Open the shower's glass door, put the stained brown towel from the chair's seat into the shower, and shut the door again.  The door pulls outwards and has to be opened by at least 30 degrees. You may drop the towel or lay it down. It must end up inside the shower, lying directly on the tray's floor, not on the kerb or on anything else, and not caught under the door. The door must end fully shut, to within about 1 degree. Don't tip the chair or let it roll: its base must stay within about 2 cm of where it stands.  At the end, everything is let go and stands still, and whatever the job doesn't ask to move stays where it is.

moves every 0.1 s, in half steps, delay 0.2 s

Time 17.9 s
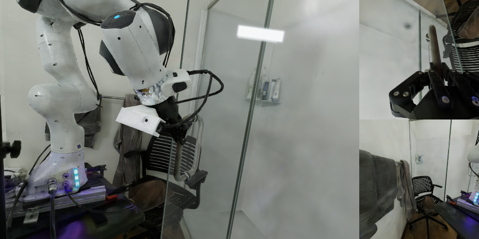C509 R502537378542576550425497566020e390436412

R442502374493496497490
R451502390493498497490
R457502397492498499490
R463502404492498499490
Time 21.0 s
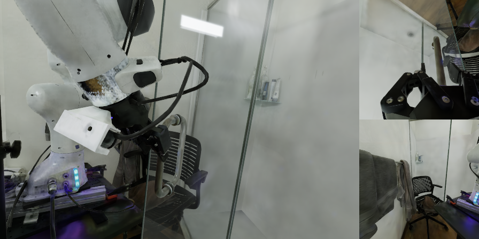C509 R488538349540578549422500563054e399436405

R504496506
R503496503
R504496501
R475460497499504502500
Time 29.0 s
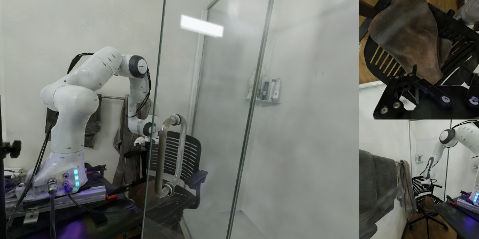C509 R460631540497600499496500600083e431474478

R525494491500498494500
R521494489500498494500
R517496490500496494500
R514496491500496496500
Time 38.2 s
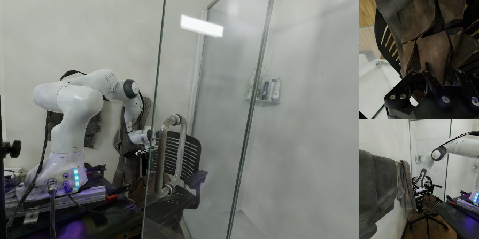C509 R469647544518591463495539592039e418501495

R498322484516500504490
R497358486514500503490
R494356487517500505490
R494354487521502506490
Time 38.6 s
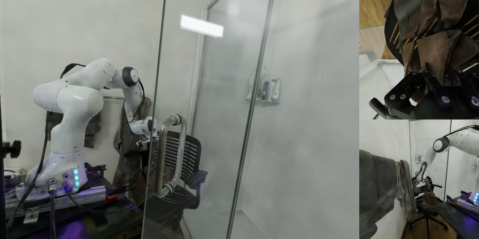C509 R469628544516593466495535594038e417485490

R496342488527502508490
R497328490531504510490
R495320490532504511490
R492316488534504511490
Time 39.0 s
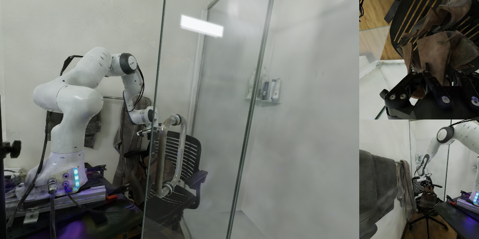C509 R469610543514595473496528596038e416470481

R489318489534504511490
R485322488534504511490
R485324490534504511490
R485324488534506511490
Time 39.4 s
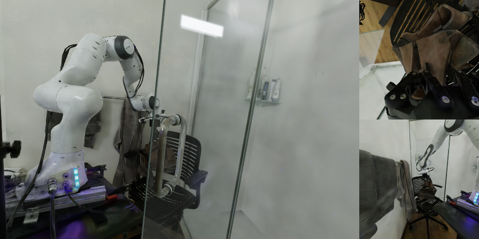C509 R469587543509599485497515599038e415455467

R487368489525504508463
R489412489517502507463
R490452492511500504463
R494476498507500503490
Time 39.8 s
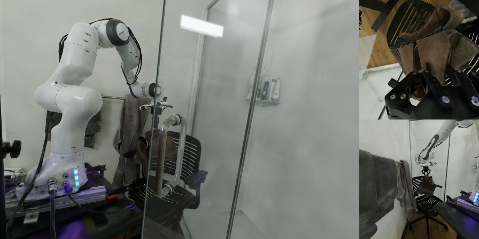C509 R468568541504600497499503600037e413445455

R497484501506500500490
R502482505506500500490
R504478506506500500490
R506480507506500500490
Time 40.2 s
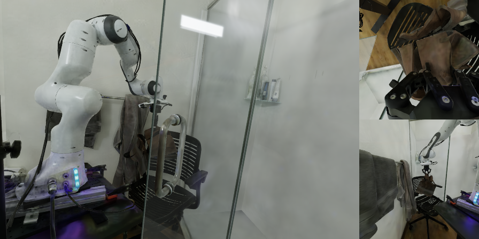C509 R467568540503600497499503600037e412444451

R505484504
R501494503
R499500502
R497506501
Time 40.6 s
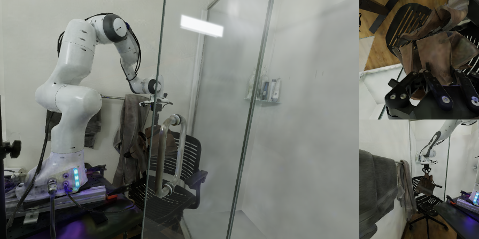C509 R468564541503600500499500600037e412443450

R499506502
R502504501
R502504501
hold
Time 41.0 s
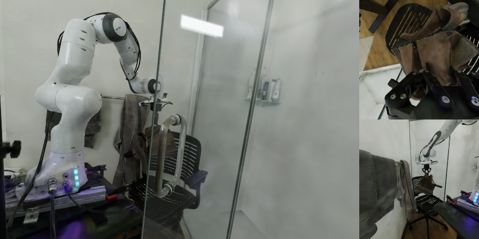C509 R467565541503600500498500600037e412443450

hold
hold
hold
hold
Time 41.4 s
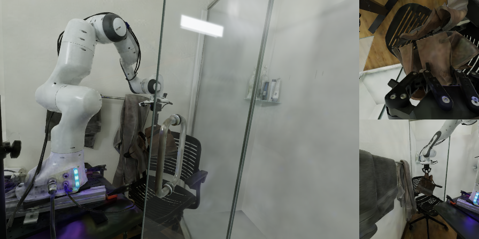C509 R467565541503600500498500600037e412443450

hold
hold
hold
hold
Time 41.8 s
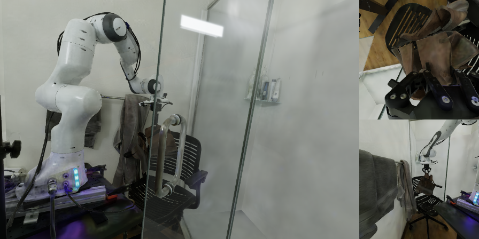C509 R467565541503600500498500600037e412443450

hold
hold
hold
hold
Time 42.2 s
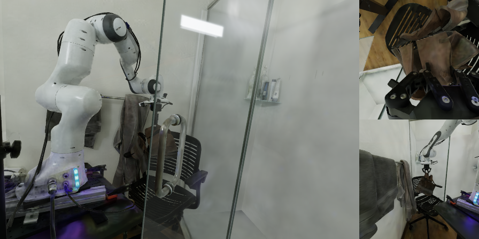C509 R467565541503600500498500600037e412443450

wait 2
R519488479501502496490
R537478456503504493490
R550470434502506490490
R539470434501504492490
R536464424502502490490
R533460421503502488490
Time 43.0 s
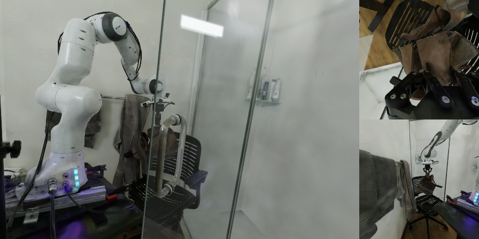C509 R474564536505600501502499600036e413442447

R539458412503502488490
R527464425502502490490
R530464424502502490490
R533462423503502488490
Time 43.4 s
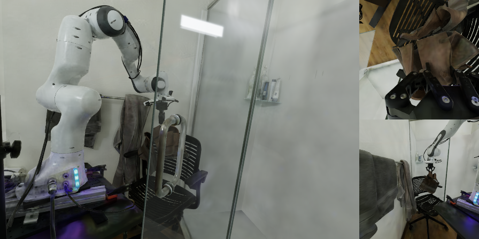C509 R481559527509600502505498600036e412440441

R539462417503502488490
R528468429502500490490
R529466427503502488490
R531464426503500488490
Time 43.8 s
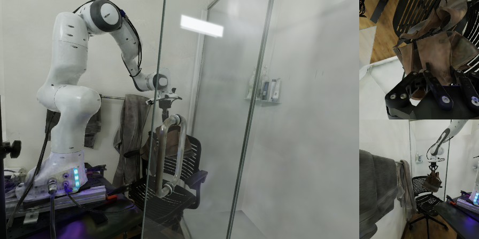C509 R488555517513599502507497600036e411438434

R539462418503502488490
R529466432502502490490
R532466429503500488490
R533464427503500488490
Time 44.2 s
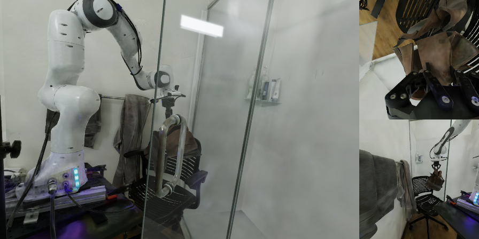C509 R495551508518598503510495599036e410437427

R540462421503500486490
R529468432502500490490
R532466431502500490490
R532466429503500488490
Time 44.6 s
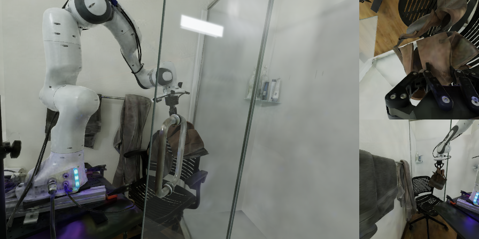C509 R501547499522597504512493599036e408436422

R541462424503500486490
R530470434503500488490
R531468433502500490490
R533466431503500488490
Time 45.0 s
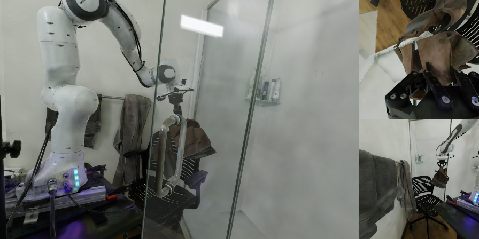C509 R508543490526596505515491599036e406436417

R541462424503500488490
R531468437503500488490
R535470434501500487490
R536470435501498487490
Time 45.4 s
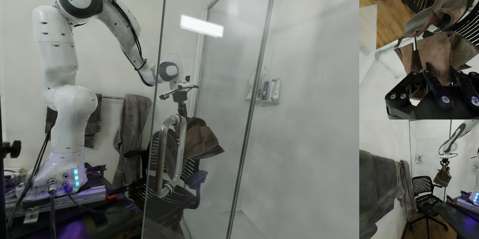C509 R515539480530595505517489598036e405436413

R544468427501498486490
R534472440501498487490
R538472437499498487490
R542472437499498487490
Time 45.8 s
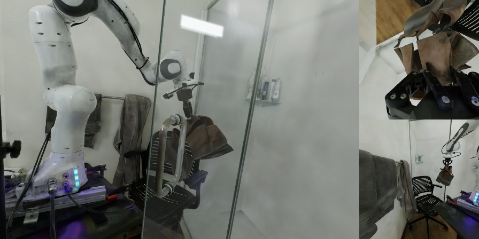C509 R522536471535594506518487598036e403436410

R551472432500500485490
R542476443499500487490
R547474441497498486490
R553472441496498483490
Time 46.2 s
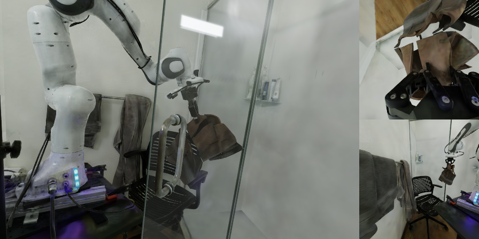C509 R528533462540592506519485597036e403436408

R562470434496498483490
R554476446495498485490
R562478445493498484490
R571482444494498483490
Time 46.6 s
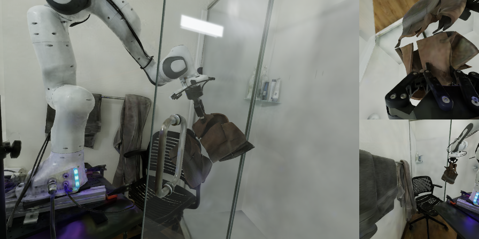C509 R535531453545589507519483597036e403436407

R582484440492498482490
R569488450491498484490
R573490451491498484490
R578490454490496481490
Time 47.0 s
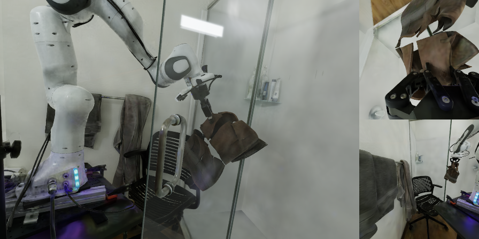C509 R544529445551586506518482597036e406436408

R588492446490496481490
R573494456491498484490
R579496458491498484490
R584496462492496482490
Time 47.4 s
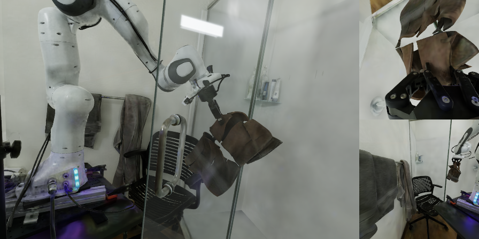C509 R553529437558581504516483597036e411436412

R594496458490496481490
R579496469490496483490
R584496473489496485490
R590496478490496483490
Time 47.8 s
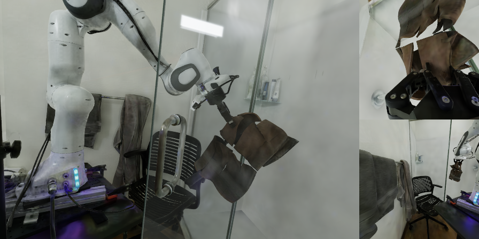C509 R563529430564576504515483597036e417438418

R602496476490494481490
R587498481489496485490
R592502480491496486490
R597502482491496486490
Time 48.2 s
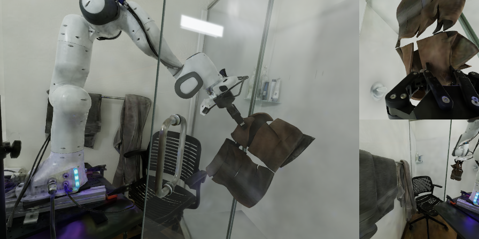C509 R573529425570571502513484598036e426441425

R607498484493494484490
R592498491494496487490
R597500495497496486490
R603500500497496486490
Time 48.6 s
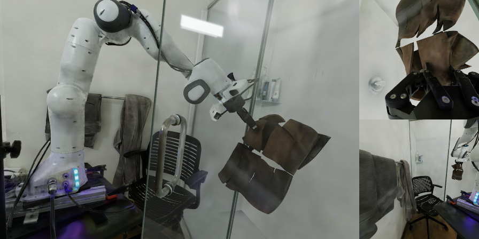C509 R584530421574567501512486598035e436445426

R613500503498496484490
R597498504497496486490
R600500507497496486490
R605500511499496487490
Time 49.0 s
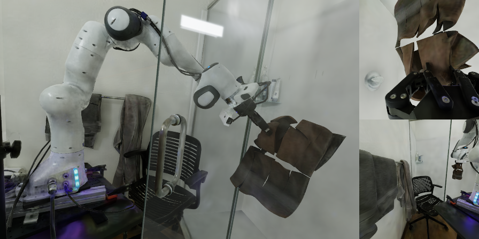C509 R596531420577563500510487599035e445451425

R613498512499496487490
R596498512498496488490
R601500512496494488490
R605500511496494488490
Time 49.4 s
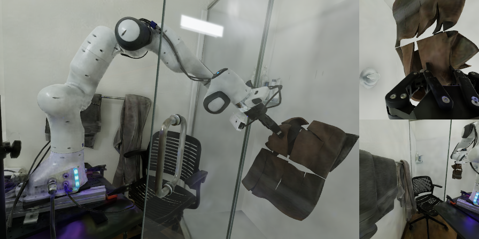C509 R608532419580560500510487599035e454459424

R616500511497494486490
R598500513498494488490
R603502512497494490490
R604502513499494491490
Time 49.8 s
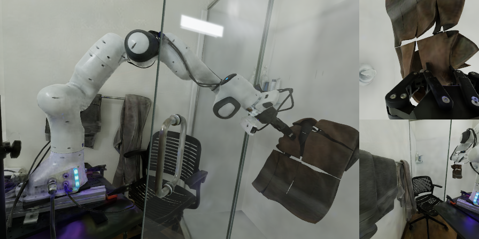C509 R620532419583555500508488599035e462468425

R607500512499494491490
R597498510501496492490
R588500511500498494490
R577498511
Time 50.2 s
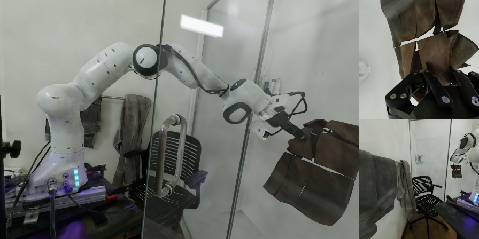C509 R631533420585552501506488599035e469479425

R568496514
R551494518
R544494519
R538496519
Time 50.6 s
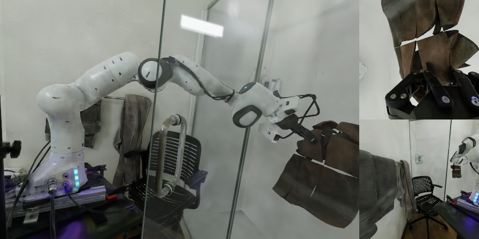C509 R639534419586551501506488599035e473489425

R534496518
R533498515
R531498514
R532500512
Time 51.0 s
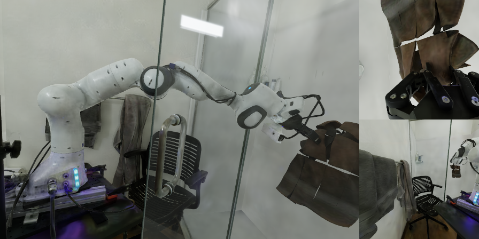C509 R643534420586551502505487599035e476496425

R527500513
R519500512
R513500510
R509500506498500499540
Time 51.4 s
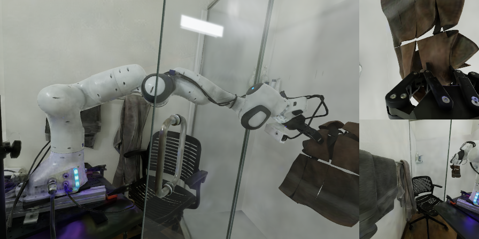C509 R646534420586551502505487599035e477502424

R506498502498500499540
R504498500499500502540
R504500500499500502540
R502506501501500503534
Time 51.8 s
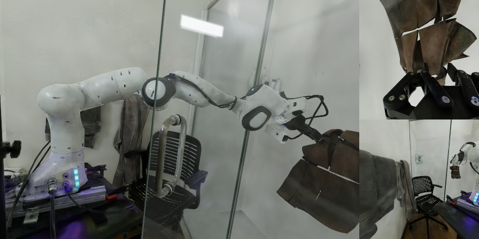C509 R647533421587549502504488599053e478506424

R500510500501500503524
R499510502499500502515
R499506502500500500505
hold
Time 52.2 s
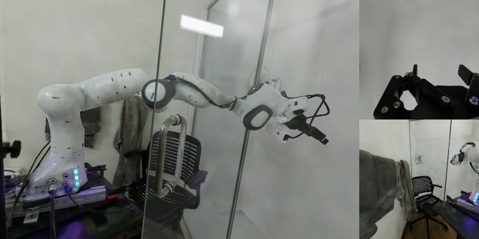C509 R647533421586550502504488599087e478507423

hold
hold
hold
hold
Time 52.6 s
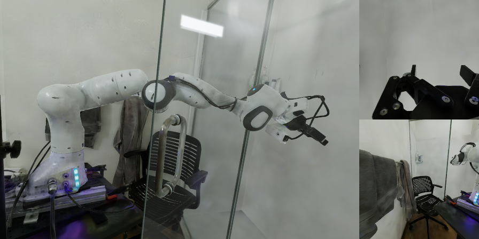C509 R647534421586550502504488599087e478507423

hold
hold
hold
hold
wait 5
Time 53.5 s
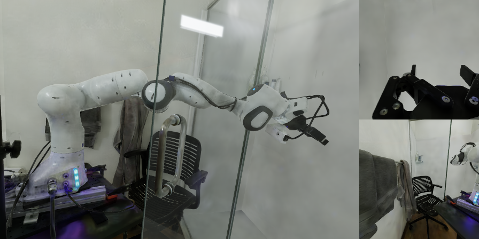C509 R647533421587550502504488599087e478507423

hold
R498498499e499490502
R494490493500500504500e498480499
R491478484502500507500e495462496
R484462470505500510500e491440490
R476446458505500515500e484416485
R463434453507498520500e477394482
R449420454508496524500e466372478
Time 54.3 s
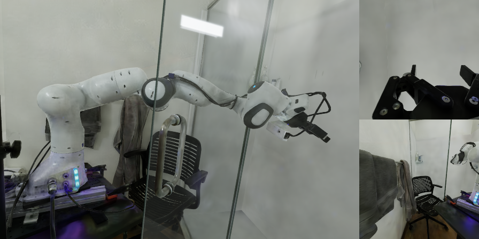C509 R647528418587550502506487599087e477502422

R432412460509490527500e453354477
R412404472508486529500e437340475
R391398483508482529500e417328476
R367394499507478531500e397322477
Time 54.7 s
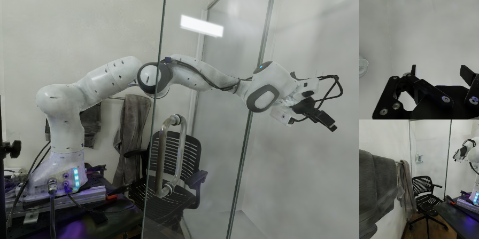C509 R642514410582556504507482598087e473488419

R341394515505474532500e377318480
R316394531505470532500e355320481
R289398544501466530500e334328486
R265408556496464531500e312338492
